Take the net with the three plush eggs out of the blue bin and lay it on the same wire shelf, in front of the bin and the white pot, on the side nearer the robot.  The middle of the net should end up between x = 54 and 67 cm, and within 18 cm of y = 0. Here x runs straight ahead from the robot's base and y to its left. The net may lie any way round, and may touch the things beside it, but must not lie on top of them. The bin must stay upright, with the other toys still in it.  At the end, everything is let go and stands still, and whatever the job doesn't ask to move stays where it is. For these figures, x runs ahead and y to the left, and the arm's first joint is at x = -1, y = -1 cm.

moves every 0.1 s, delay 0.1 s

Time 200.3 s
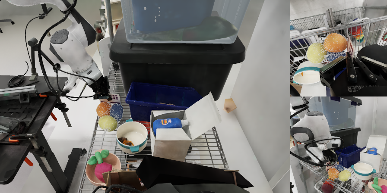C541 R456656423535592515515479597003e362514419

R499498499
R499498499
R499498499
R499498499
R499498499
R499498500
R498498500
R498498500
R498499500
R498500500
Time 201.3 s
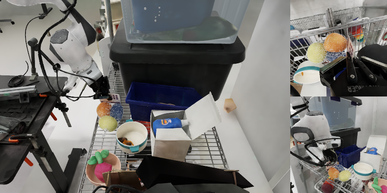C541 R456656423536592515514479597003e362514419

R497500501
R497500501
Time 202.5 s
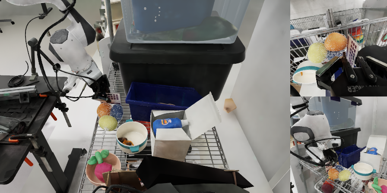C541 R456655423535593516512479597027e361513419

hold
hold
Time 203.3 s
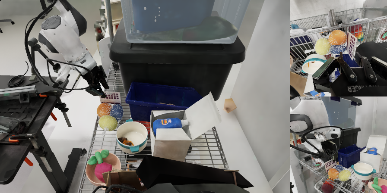C541 R452641420535593514514481597046e351504419

R485485501
R493498500
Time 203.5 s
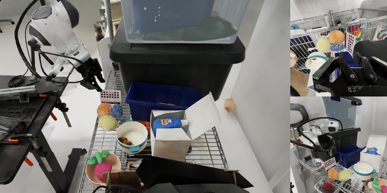C541 R449635420536592515514479597046e345499418

R498502499
R502502499
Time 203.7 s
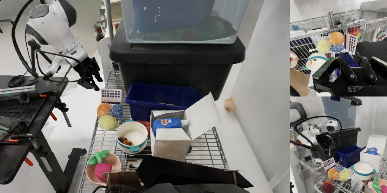C541 R447634420535592515514479597046e343498418

R503500500
R504500500
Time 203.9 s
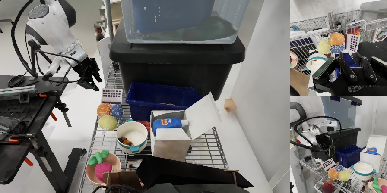C541 R447635420535593515514479597046e343498418

R504500500
R504500500
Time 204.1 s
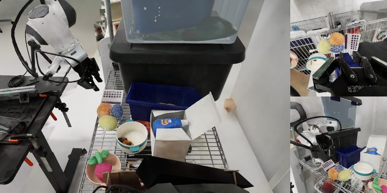C541 R447635420535593515514479597046e343498418

R504500500
R504500500
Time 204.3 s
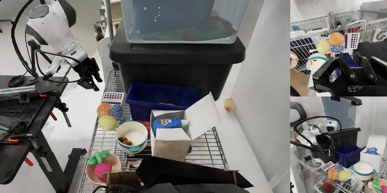C541 R447635420535593515514479597046e343498418

R503500499
R503501499
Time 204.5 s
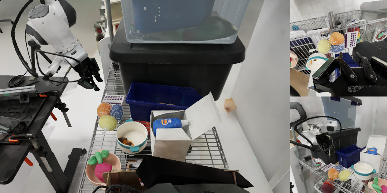C541 R447634420535592515514479597046e343498418

R502501499
R501502499
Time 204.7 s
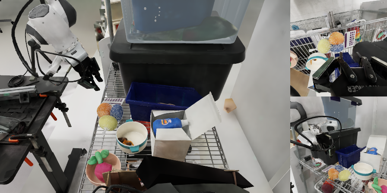C541 R448634420535592515514479597046e343499418

R501502499
hold
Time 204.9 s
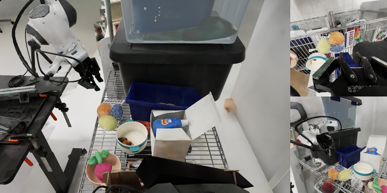C541 R448634420535592515514479597046e344499418

hold
hold
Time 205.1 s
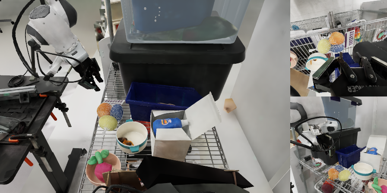C541 R448635420535592515514479597046e344499418

hold
hold
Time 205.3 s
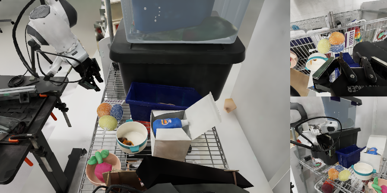C541 R448635420535592515514479597046e344499418

hold
hold
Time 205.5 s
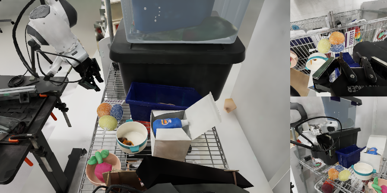C541 R448635420535592515514479597046e344499418

hold
hold
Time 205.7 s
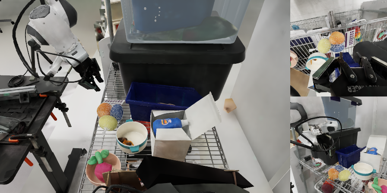C541 R448635420535592515514479597046e344499418

hold
hold
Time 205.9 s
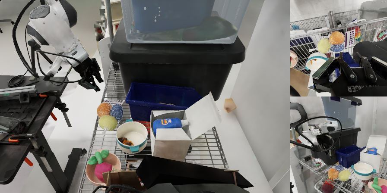C541 R448635420535592515514479597046e344499418

hold
hold
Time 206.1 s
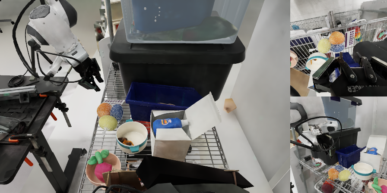C541 R448635420535592515514479597046e344499418

hold
hold
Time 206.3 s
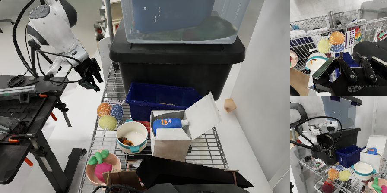C541 R448635420535592515514479597046e344499418

done
